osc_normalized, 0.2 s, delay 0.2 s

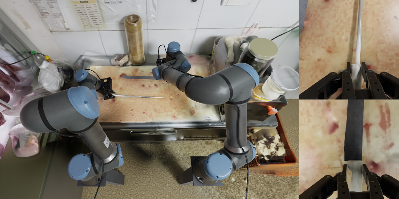R 647 -141 54, 0 5 -100, 100 0 0, 34. L 501 255 58, 12 -39 -91, -99 -4 -11, 25. Camera -108 -28 1092, 48 2 -88, 0 -100 -2

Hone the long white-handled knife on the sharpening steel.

[-0.002, 0.010, -0.014, -0.012, 0.001, 0.007, 1.00, -0.003, -0.007, -0.015, -0.005, 0.024, 0.011, 1.00]
